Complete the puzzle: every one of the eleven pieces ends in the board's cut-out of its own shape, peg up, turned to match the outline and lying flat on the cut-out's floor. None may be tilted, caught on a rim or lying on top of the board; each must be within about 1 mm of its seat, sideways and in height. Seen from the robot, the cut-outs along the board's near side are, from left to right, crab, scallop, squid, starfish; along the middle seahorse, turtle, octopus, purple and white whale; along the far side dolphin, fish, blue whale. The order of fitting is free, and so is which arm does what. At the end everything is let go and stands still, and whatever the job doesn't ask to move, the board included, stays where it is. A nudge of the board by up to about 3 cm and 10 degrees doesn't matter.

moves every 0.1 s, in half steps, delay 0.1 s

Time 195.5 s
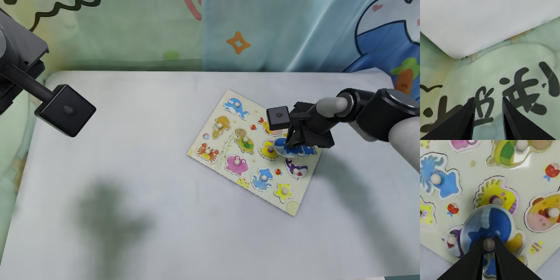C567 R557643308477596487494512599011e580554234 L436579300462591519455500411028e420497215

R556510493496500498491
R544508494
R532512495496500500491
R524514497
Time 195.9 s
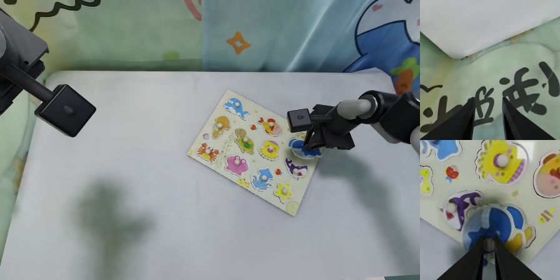C567 R568645308479597485495514599011e580555233 L436579300462591519455500411028e420497215

R512514497
R498514498
R496514502
R496512504
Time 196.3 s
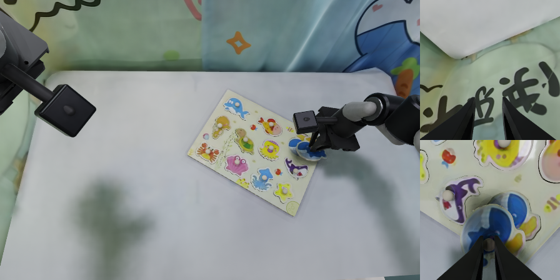C567 R569647308479596485495515599011e579557234 L436579300462591519455500411028e420497215

R496512502
R496508500
R496508502
R496508504
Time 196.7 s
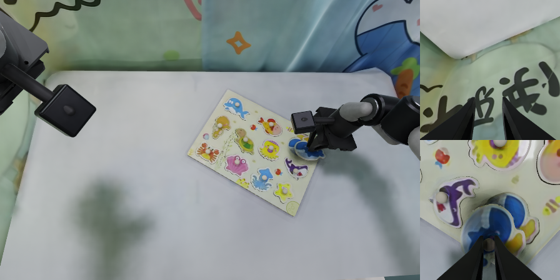C567 R569649309479596485495515599011e578558235 L436579300462591519455500411028e420497215

R494508506
R494506502
R496504498
hold
